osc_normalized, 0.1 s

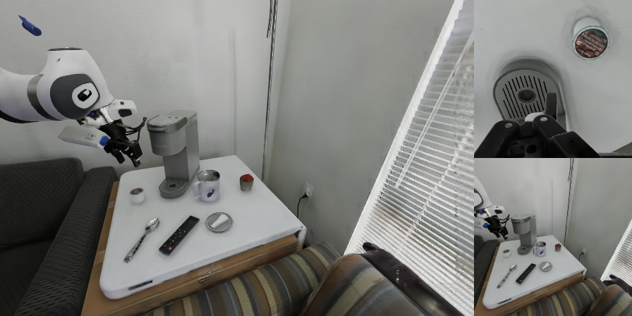R 623 245 181, 24 7 -97, -25 97 0, 65. Camera 338 -370 500, 76 48 -45, 55 -83 3

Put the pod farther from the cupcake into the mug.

[0.004, 0.020, -0.071, 0.003, -0.016, -0.007, -0.68]
